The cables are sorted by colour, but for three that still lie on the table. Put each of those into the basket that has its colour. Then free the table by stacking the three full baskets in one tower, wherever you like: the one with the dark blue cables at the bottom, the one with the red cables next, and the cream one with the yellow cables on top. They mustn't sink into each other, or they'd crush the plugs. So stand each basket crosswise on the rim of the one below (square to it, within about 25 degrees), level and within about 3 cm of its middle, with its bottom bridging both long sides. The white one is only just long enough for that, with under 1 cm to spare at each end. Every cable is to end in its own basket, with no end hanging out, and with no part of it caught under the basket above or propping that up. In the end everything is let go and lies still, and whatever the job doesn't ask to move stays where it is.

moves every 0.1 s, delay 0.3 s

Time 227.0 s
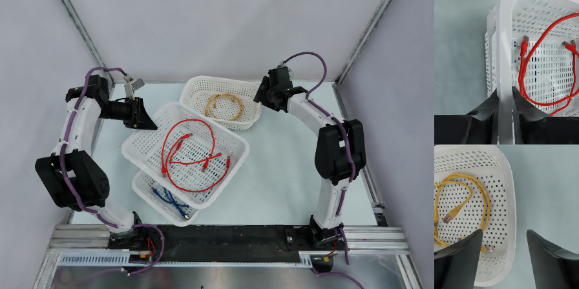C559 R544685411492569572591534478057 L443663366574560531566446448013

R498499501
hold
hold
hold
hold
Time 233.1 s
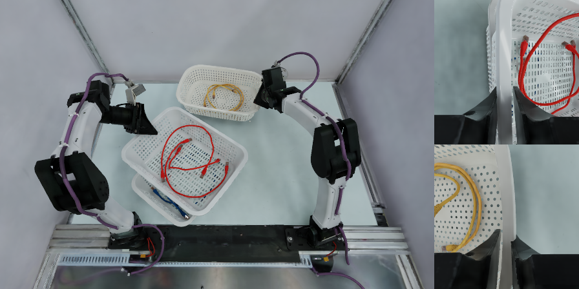C559 R540685412492568573592534479012 L442667364573561530566447447034

R505422483 L480463516514501499500
R506422481 L480471512512502498500
R507430477 L487483505507503496500
R507435473 L489490504505503496500
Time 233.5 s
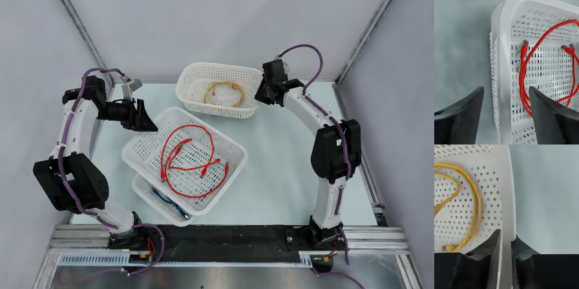C559 R540676412492569572592533478012 L440661367571560536568452445058

R506438470 L488490505505501496500
R505445471 L489491505505500496500
R501450468498498499490 L480492509506496497500
R496459465497495499490 L471493513507493497500
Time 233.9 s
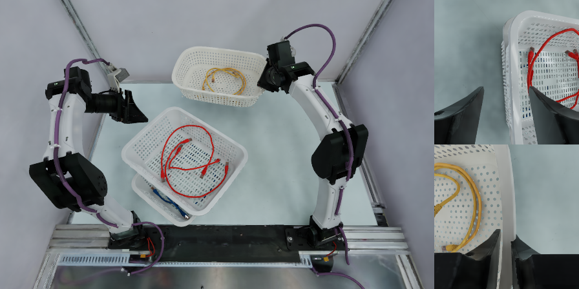C559 R540656410492567574591535479012 L433654371570557543569458442058

R495474467495495498490 L473495513507493497500
R492483467494492498490 L468496517508492498500
R491488468495489497490 L467498519509492498500
R489491468495486497490 L462499522509490498500
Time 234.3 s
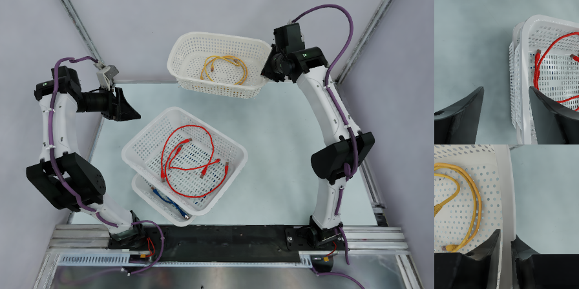C559 R539642405489564576591537482012 L426652373567555549573460444058

R486490466497484497490 L457500524509489498500
R483486464499482498490 L457501524509490498500
R481483462500481499490 L457502524510491498500
R478482455501478499490 L471500518508495498500
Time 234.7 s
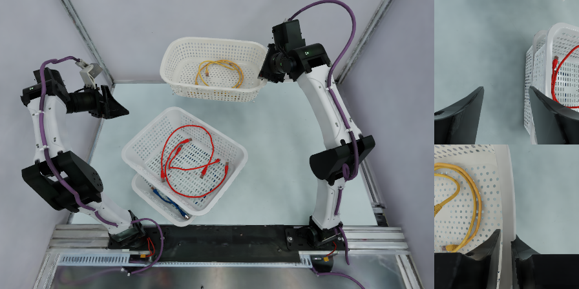C559 R535640400484568572593535488012 L415651377561552560579464451058

R475483450501476500490 L484498512507498498500
R480485457501480500490 L497496508505501498500
R477485458502479500490 L501496505505502498500
R476486459502479501490 L502497504504502498500
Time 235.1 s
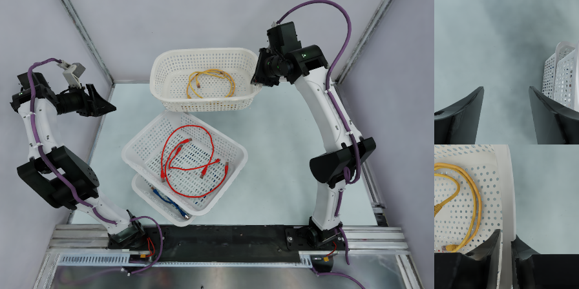C559 R528639393472569567594535503012 L403653382553549569584466458058

R481489464502482500490 L502498504503502498500
R479488461502480501490 L502499502502502499500
R476486459503478502490 L502501501
R481486464502481502490 L501502501
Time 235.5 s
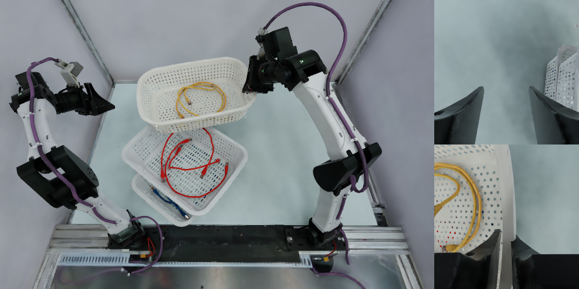C559 R520639383461570560592535520012 L402652383554547570584467458058

R478488461502478502490 L500503501
R477491459502476502490 L500503500
R478500459502476501490 L500502500
R480508460502478501490
